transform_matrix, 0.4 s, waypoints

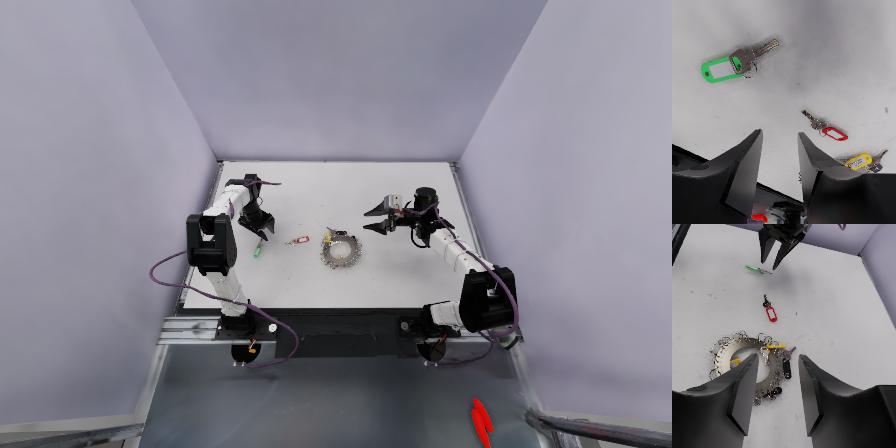R 294 -95 226, 11 99 -13, 96 -7 25, 39. L 328 267 77, -2 2 -100, 84 -55 -3, 35. Camera -165 8 956, 52 0 -85, -1 -100 0
right matrix: -0.240 0.965 0.107 0.294 0.156 -0.070 0.985 -0.095 0.958 0.254 -0.134 0.226; gripper: 0.039
left matrix: 0.546 0.838 -0.023 0.328 0.838 -0.546 0.018 0.267 0.002 -0.029 -1.000 0.077; gripper: 0.035

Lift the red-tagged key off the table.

right matrix: -0.241 0.965 0.107 0.294 0.156 -0.070 0.985 -0.095 0.958 0.254 -0.134 0.226; gripper: 0.040
left matrix: -0.135 0.990 -0.032 0.332 0.990 0.136 0.030 0.224 0.034 -0.028 -0.999 0.060
